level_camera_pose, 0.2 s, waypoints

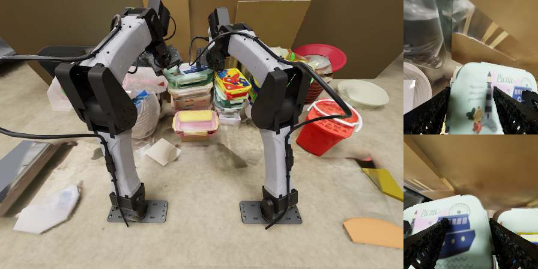R 13 294 634, -33 65 68, 94 28 18, 72. L -141 289 593, 3 79 61, 88 -31 36, 73. Camera 553, -1 78 62, 100 1 0
R503573409467565568594528518072 L465572398503579561588469536073

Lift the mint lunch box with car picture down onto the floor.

R496572406458564565591533526072 L468570400505577563589468533072
